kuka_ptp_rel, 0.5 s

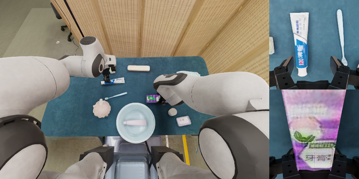R joints 3 17 0 -144 49 154 2, 438 -199 26, 0 34 -94, -100 -1 -1, 50. L joints -7 14 -1 -124 -3 138 31, 562 165 148, 1 -5 -100, -99 -14 0, 62. Camera 189 -21 803, 39 0 -92, 0 -100 0

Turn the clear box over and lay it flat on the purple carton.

R: PTP_REL {A1 -0.21, A2 0.28, A3 0.10, A4 0.21, A5 0.05, A6 -0.22, A7 -0.22}
R: GRIP(70.5)
L: PTP_REL {A1 0.09, A2 2.73, A3 1.04, A4 3.51, A5 1.63, A6 -1.24, A7 -0.93}
